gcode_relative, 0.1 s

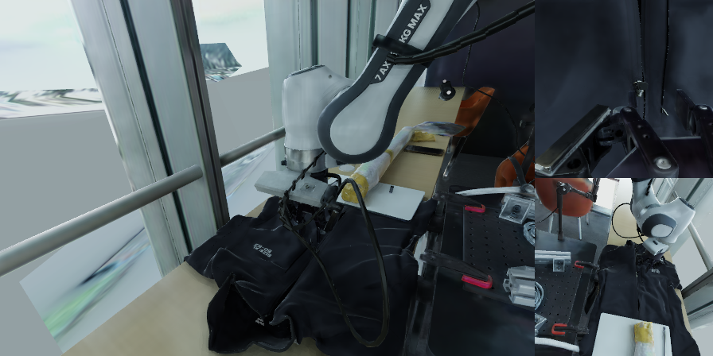R 562 200 71, -1 -1 -100, 100 2 -1, 40. Camera 328 621 443, 58 -70 -42, -79 -60 -8

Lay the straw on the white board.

G91 G1 X4.3 Y-12.8 Z7.9 A-2.3 B-0.4 C1.0 S39.8
